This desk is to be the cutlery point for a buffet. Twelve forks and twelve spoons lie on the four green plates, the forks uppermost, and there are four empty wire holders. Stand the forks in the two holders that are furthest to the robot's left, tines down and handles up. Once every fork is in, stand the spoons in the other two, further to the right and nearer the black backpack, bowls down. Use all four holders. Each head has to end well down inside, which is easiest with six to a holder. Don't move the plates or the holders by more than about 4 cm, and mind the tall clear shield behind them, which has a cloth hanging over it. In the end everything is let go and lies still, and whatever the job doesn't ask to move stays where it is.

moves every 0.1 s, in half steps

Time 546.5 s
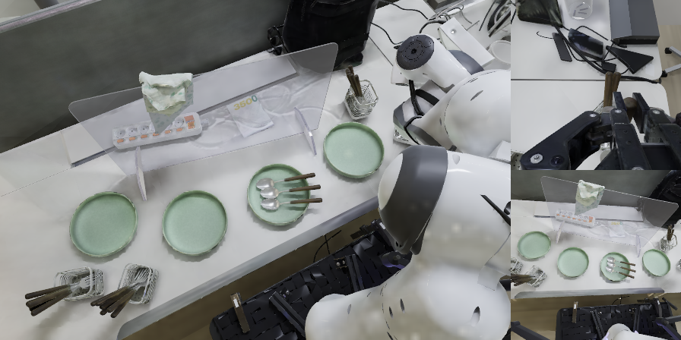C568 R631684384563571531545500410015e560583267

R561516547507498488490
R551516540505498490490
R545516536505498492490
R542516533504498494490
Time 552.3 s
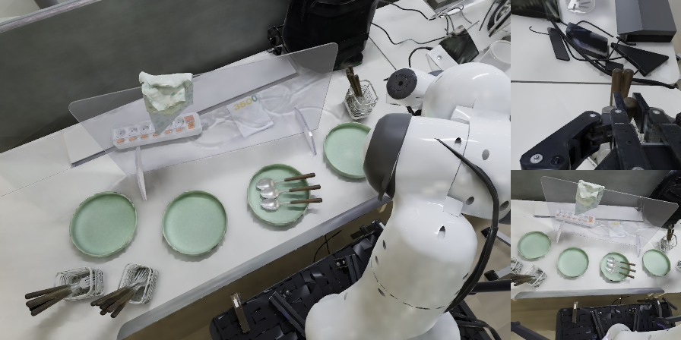C568 R638707389566567534546500411015e562595286

R507508517
R503504510
R502500506
hold
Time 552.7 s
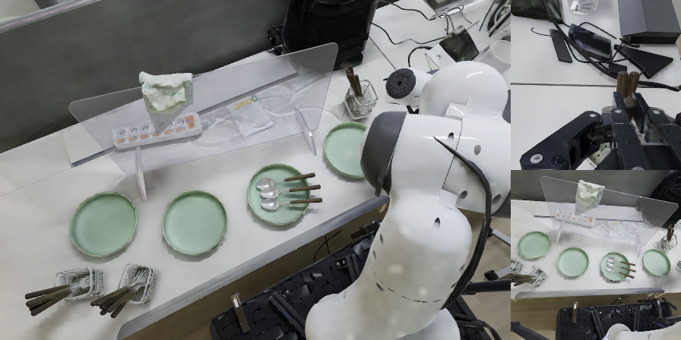C568 R639709391566566535546500411015e562596288

R500496498
R500496496
R498498494
R498498496
R498498496
R498498496
R498498496
R498498496
R498498496
R498498496
R498498496
R498498496
R498498496
R498498496
R498500494
R498500496
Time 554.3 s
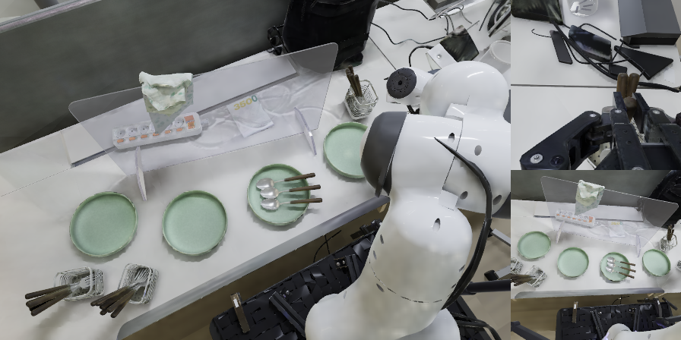C568 R639708391566566535546500411015e562596288

R498500496
hold
hold
hold
hold
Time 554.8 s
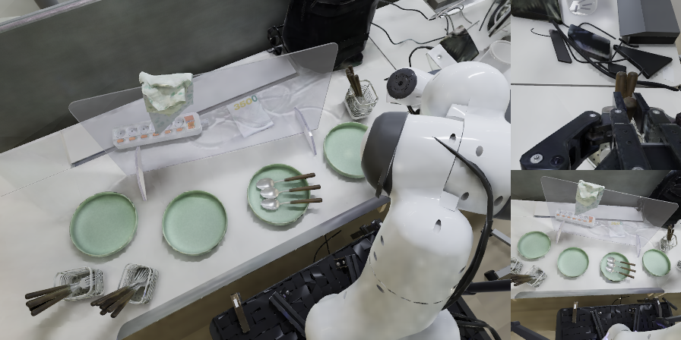C568 R639708390566566535546501411015e562596287

R500502502500500498515
R500502502500500498515
R500500502500500498515
R500500502500502500506
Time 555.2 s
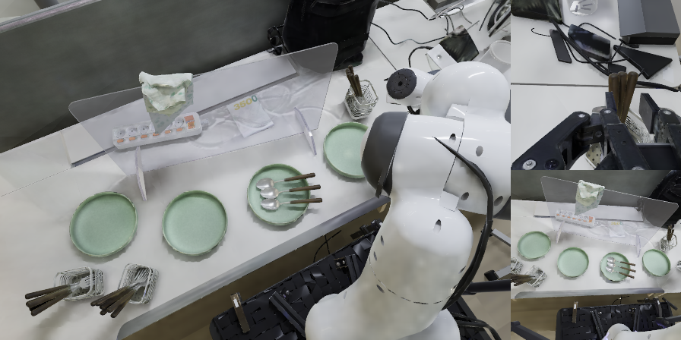C568 R639708390566566535546500411031e562596287

hold
hold
hold
hold
hold
